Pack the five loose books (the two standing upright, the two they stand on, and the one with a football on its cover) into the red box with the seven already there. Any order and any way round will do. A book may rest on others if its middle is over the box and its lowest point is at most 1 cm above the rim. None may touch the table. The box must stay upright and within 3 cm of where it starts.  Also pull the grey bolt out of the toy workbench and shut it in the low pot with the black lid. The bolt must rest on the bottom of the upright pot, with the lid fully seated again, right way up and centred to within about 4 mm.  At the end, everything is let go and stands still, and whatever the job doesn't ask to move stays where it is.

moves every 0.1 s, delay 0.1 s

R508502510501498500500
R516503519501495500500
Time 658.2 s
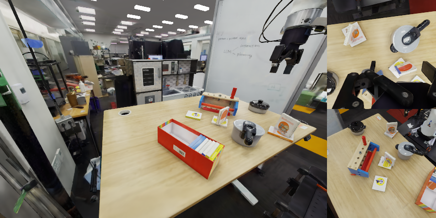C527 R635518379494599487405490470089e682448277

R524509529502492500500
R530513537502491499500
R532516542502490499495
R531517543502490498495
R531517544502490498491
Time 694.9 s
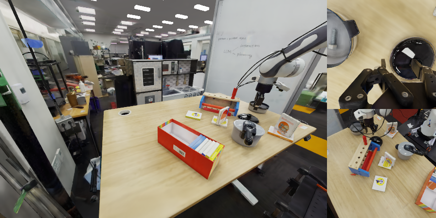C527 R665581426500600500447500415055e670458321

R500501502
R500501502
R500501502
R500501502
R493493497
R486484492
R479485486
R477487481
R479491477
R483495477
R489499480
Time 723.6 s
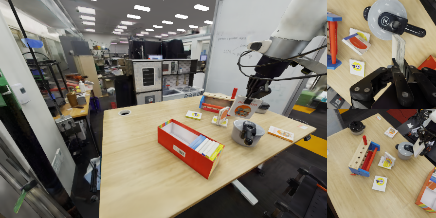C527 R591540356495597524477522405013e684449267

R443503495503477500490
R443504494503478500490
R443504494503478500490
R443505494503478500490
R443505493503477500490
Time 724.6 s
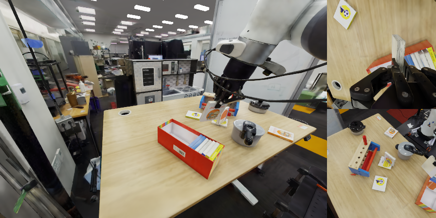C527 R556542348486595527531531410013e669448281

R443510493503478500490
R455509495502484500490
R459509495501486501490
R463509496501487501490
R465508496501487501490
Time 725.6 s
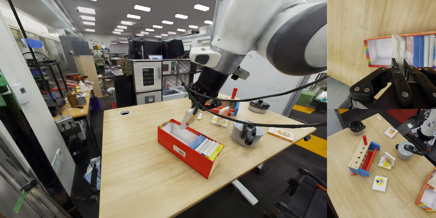C527 R535547344480595526560533427013e656451290

R481509497501493502490
R481509497501493502490
R483508497500495502490
R485505497500496502490
R487503498500497503490
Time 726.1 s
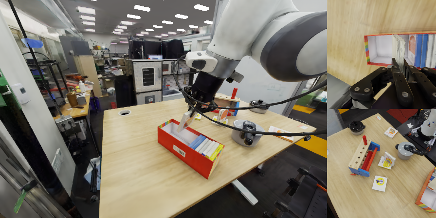C527 R533550344480594526564533431013e654452292

R488502498500498503490
R489502498500498503490
R489502498500498503490
R491502498
R494502499
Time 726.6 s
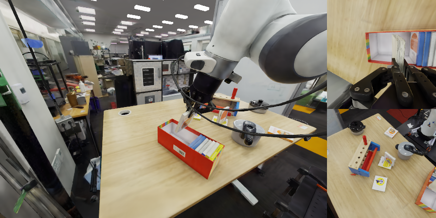C527 R530550343477594525565534432013e653452292

R497501501
hold
hold
hold
hold
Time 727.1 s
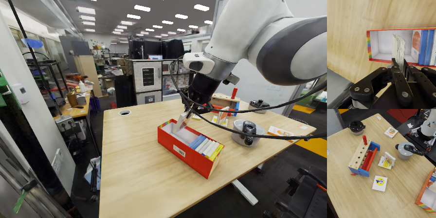C527 R529550343476594525565535432013e652452293

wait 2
R502500501500498500490
R504501502500495500490
R504501502500496500490
R504501500
R504502498
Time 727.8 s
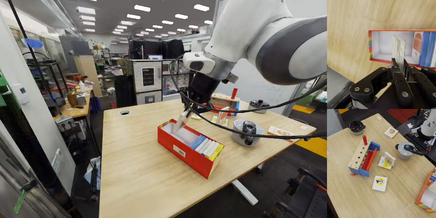C527 R529550344476594526568535435013e652452293

R504502497
R504509497
R504517497
R504527497
R504535498
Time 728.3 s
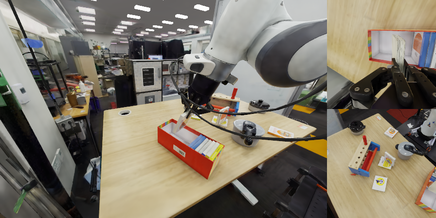C527 R529553344475594525568535436013e651453294

R504541499
R504545500
R505547499
R506547497
R510539492
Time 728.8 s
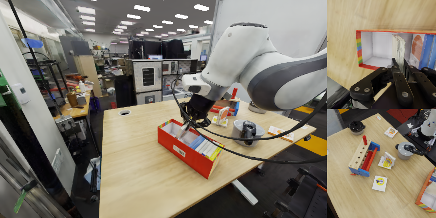C527 R530567344475594524569534436013e647455297

R513532487
R512518489
R509508492
R506501496
R505498498
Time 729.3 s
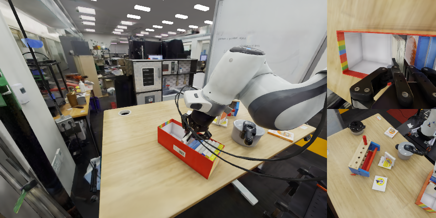C527 R532577341476594523569534436013e644457299

R505498498501502500514
R506498498501502500514
R506499498500502500514
R506499498
R505499499
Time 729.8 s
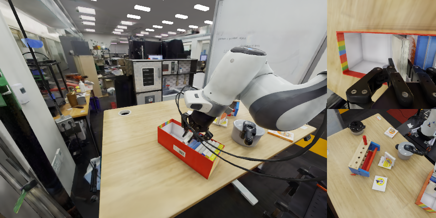C527 R532577341476594524568534435027e644457299

R504499499
R503500499
R502501498
R502502498
R501503498
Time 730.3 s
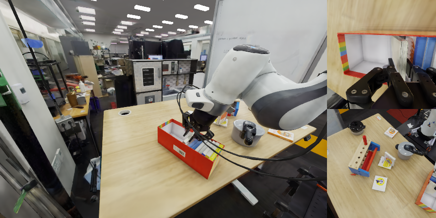C527 R533576341475594524568535435027e646456298

R501503498
R505493494
R509483490
R512470487
R514459485
R512458489
R508460495
R504473499
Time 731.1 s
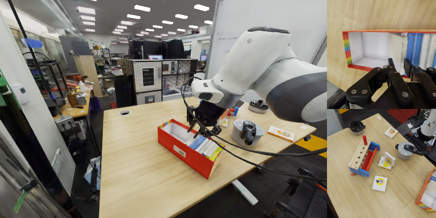C527 R536565337475594525567535434027e652452293

R502486500
R500495500
R498499500
R497498501
R496497501
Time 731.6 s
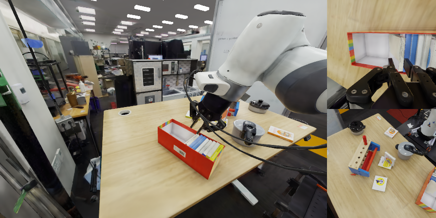C527 R538562337476594525567535434027e655451290

R496497502
R496496502
R496496502
R496498502
R497499501
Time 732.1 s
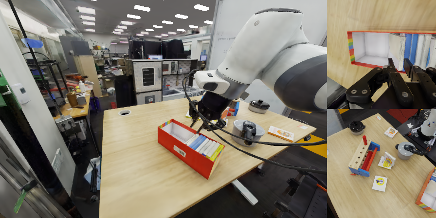C527 R537561337476594524568534435027e655451290

R498501501
R498502500
R499503500
R499502500
R499502500
hold
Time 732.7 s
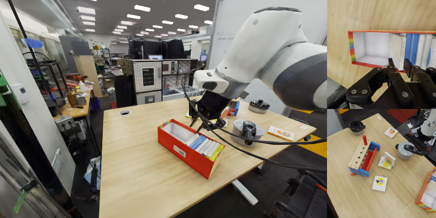C527 R537561337476594524568534435027e655451291

hold
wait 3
R507495508499500500500
R516490516498501499500
R525488525498501498500
R533487531498502497500
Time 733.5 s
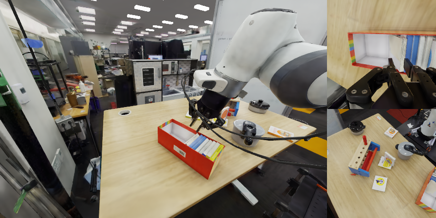C527 R539561341477595522568532434027e656451291

R538487532497502496505
R540489531497502496505
R540491530497502496507
R540493529497502496500
R540494528497502496505
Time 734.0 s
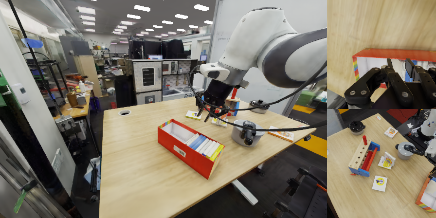C527 R550558354482597518567526430036e659450291

R540494528496502496500
R540495528496502496505
R539494529496502497500
R538495529496502497506
R537495529496502497500
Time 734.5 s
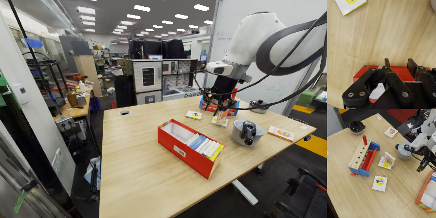C527 R564558366487598514566519427041e662450292

R537495529496502496507
R536496530496502496500
R535497530496502497505
R534498531496502497500
R534500532496502497500
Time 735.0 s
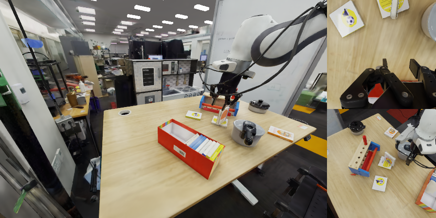C527 R577557378492599509565513425051e663450295

R533502532495502496500
R532503533495502496500
R530504532495502496500
R521503524496501498500
R519504521497501498500
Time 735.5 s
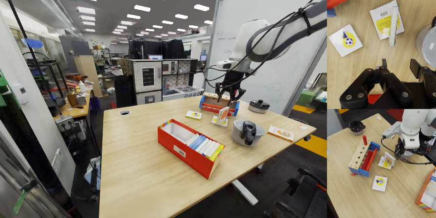C527 R588557389496600505564507423051e663451299

R517503518497501498500
R517503517497501498500
R515502516497501498500
R511501511
R508502509
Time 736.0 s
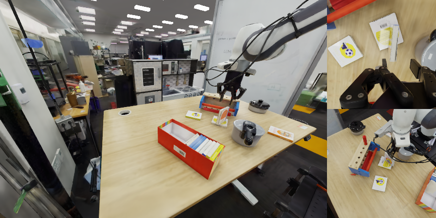C527 R594559395498600502563503422051e661452302

R507503508
R508504508499501499500
R509504508
R510504508498502499500
R510504509
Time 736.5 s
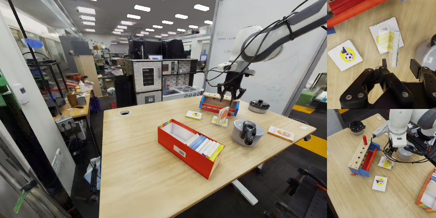C527 R596561398499600501563501422051e661453304

R508502507
R506501505
R504500503
R503499502
R503499502
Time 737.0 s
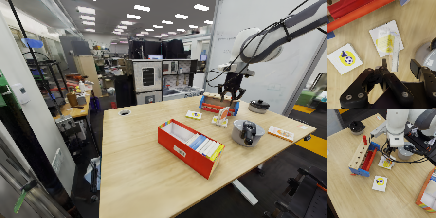C527 R597561399500600500562501421051e660453306

R503499502
hold
hold
hold
hold
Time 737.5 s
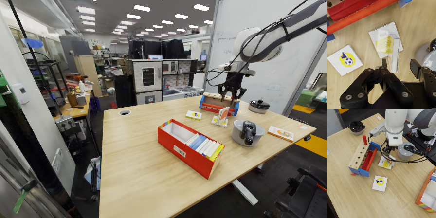C527 R598561400500600500562500421051e660453306

hold
hold
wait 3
R499509498
R498519497
R498529497500501500489
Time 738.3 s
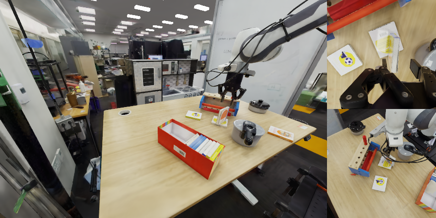C527 R598562400500600499562499421051e660454307

R498536498501502500489
R499536500502502500493
R500533500502502501500
R501522500502502501500
R501512499502502501500
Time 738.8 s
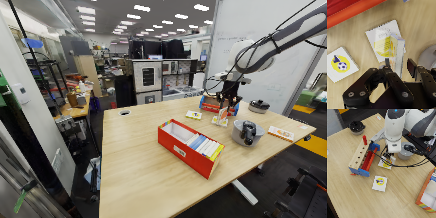C527 R597574400501600498562497421040e657456310

R501504499503502501500
R500501499503502501500
R500501499503502501460
R501501499503502501460
R501501498502502501464
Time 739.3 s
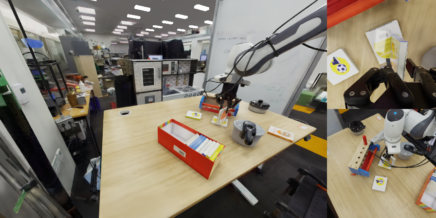C527 R597575400501600499561498421025e656456311

R502500497502501501475
R502498496501500500485
R502498497501500500487
R501498498500500500487
R500498499500500500487
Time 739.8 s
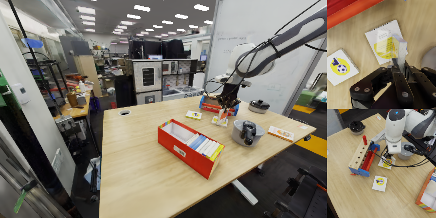C527 R598575399500600500560500420013e657456310

hold
hold
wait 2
R501490501
R501480501
R501468501
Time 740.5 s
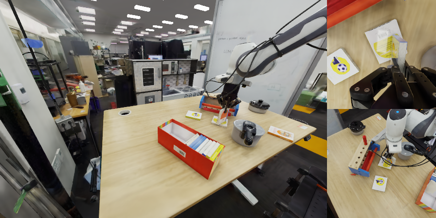C527 R597574399499600500560501420013e657455309

R501459500
R501460501
R501464501
R502478501
R502489502
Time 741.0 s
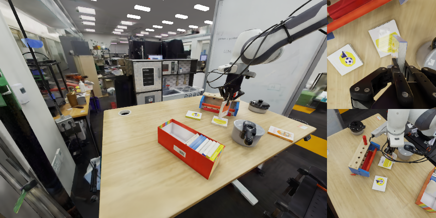C527 R597562399498600501560502420013e661453305

R501496502
R501499503
R501499503
R501499503
R500499504
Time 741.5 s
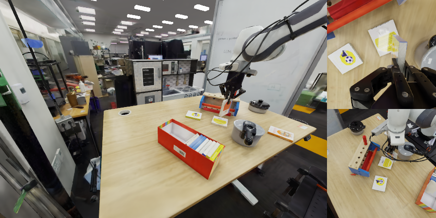C527 R598560398499600500560501420013e661452304

R500500505
R500502504
R499503503
R499502501
R499501500
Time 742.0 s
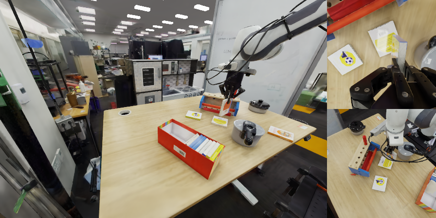C527 R598560399500600500560500420013e661453305

hold
hold
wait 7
R492492493501499501490
R483485487502498502490
R473481479503498502490
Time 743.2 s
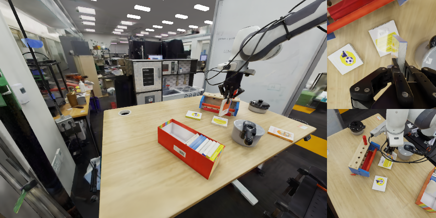C527 R596559399499600500561500421013e660453305

R467480474504498503490
R464483470504498503490
R465486469504497503490
R466490469504497503490
R466492470504498503490
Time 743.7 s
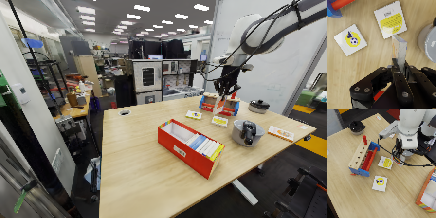C527 R583552390496600504563505422013e661452301

R466493470505498504490
R465494471506498504490
R464494472506498505490
R464495472505497505490
R464495472505497505490
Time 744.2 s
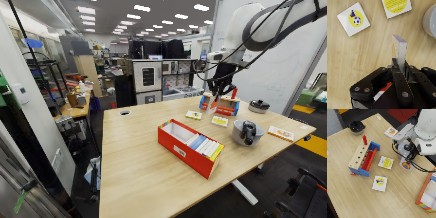C527 R567548378493599508565511425013e660451297

R464496472505498505490
R463496472506498505490
R463496472506498505490
R462497473505497505490
R462497473505497505490
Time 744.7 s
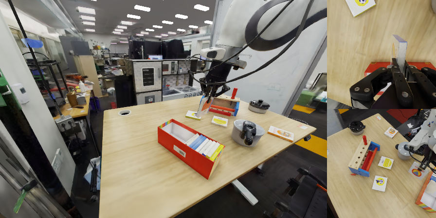C527 R554546367488599513567517428013e658451294

R461498474505498505490
R459499475505498505490
R456501475504498505490
R456503477504497505490
R464505485503498504490
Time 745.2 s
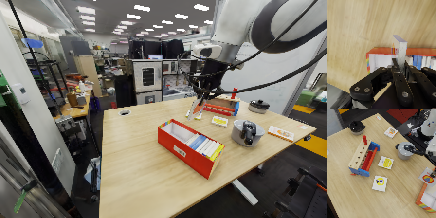C527 R541544355484597518568524431013e656451293

R467507488502498504490
R470508490502498504490
R471508491502498504490
R472508491502498503490
R478507494501499503490
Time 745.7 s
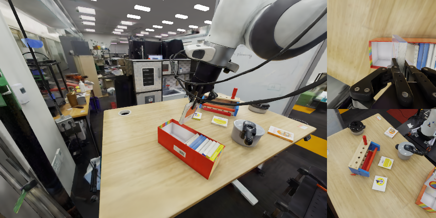C527 R534545350481596520569527433013e653452294

R481508495501499503490
R483509497501499503490
R484510497501499503490
R484511496501499503490
R484512496501499503490
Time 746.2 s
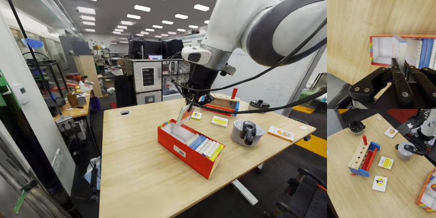C527 R531547349480596520569528433013e651453294

R484512495501498503490
R486510496501498503490
R488508497
R490506498
R491504499
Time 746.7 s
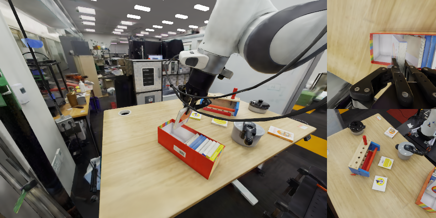C527 R529549348480596521569529434013e650453295

R491504498
R493504499
R496504500
R499502501
hold
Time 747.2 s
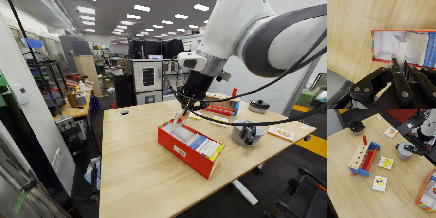C527 R526550347477595521569531435013e649454296

hold
hold
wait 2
R501506500
R501514500
R501525499
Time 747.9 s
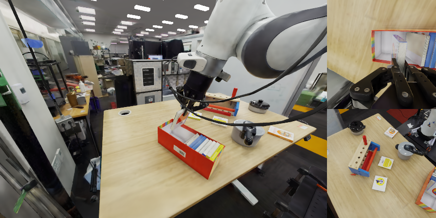C527 R526551347477595521569531435013e648454296

R501534499
R502542498
R502547498
R504549497
R505549496
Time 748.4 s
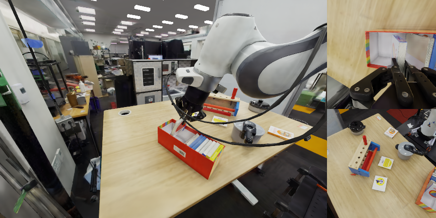C527 R526563347477595521569531435013e645456299

R509541492
R513533488
R511520490
R509509493
R506502496
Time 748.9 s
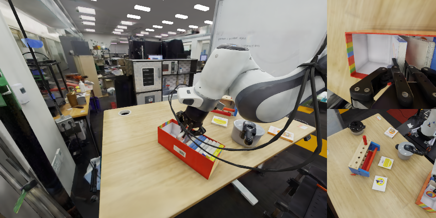C527 R528577345478595521570531435013e641459301

R505500498
R505499499500501500514
R506500499500501500514
R505499499500501500514
R505499499
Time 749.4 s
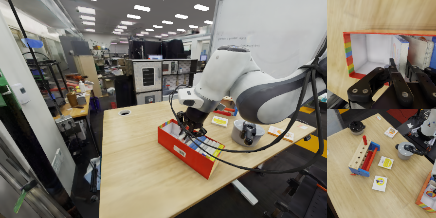C527 R529577345477595521569531434027e641459301

R504499499
R503499499
R502500499
hold
hold
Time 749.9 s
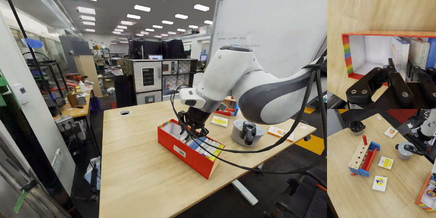C527 R530577344478595521569531434027e642458300

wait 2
R503490497
R507481493
R510468490
R513459487
R512460488
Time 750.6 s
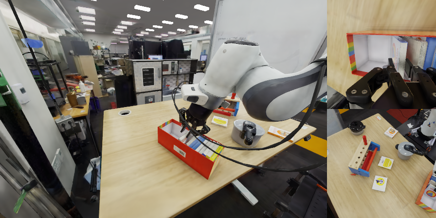C527 R531570344476594523568533434027e645456298

R511464490498499498500
R509479492498498497500
R507491493497498497500
R505500494497498497500
R504504494497499497500
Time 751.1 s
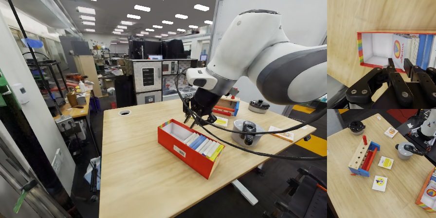C527 R532561342476594524567534435027e651453294

R503504495497499497500
R502503495497499497500
R501501496497499498500
hold
R499499501
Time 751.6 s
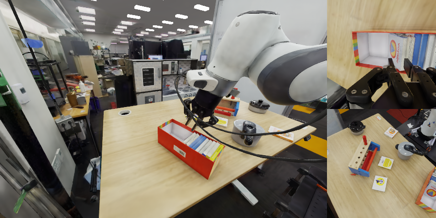C527 R534562341478595522569531434027e651453293

R498498502
R498498502
R497498501
R498499501
hold
